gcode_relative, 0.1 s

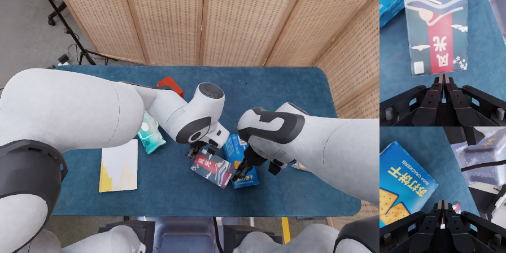R 256 -161 91, -48 39 -78, -66 42 62, 1. L 334 -6 96, -28 9 -96, -82 49 29, 1. Camera 137 11 862, 38 1 -93, 4 -100 1

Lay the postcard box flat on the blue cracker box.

T1 G91 G1 X5.5 Y-13.2 Z-0.3 A0.0 B0.0 C0.1 S0.0
T2 G91 G1 X5.3 Y-13.5 Z0.0 A0.0 B0.1 C-0.1 S0.0
